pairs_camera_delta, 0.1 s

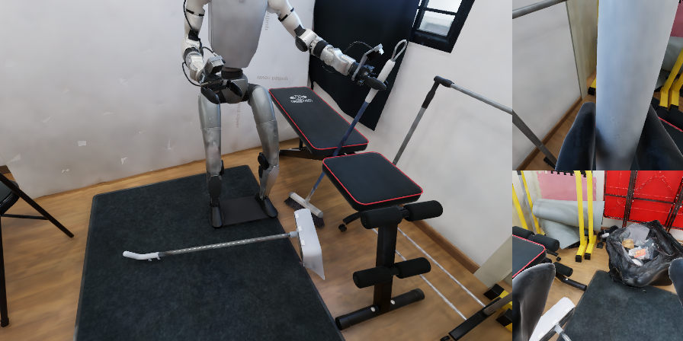R -88 -229 853, 65 64 -41, -74 40 -54, 84. L 451 -301 957, 78 57 -24, -58 52 -63, 26. Camera 1160, 3 -78 -62

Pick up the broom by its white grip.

L: position x=-15 y=-25 z=-25 rotation rx=-2.7 ry=+3.5 rz=-0.8 grip=-26
